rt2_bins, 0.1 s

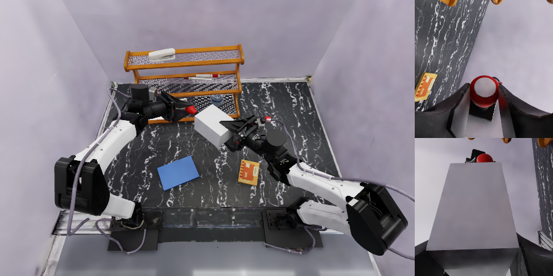R 265 -34 253, 69 72 -2, -13 10 -99, 66. L 373 100 241, 57 -71 -41, 36 -23 91, 35. Camera -128 12 853, 51 1 -86, 0 -100 -2

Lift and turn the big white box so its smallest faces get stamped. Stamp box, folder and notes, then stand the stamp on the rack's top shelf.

0 128 128 128 128 128 128 183 128 128 129 128 127 127 255
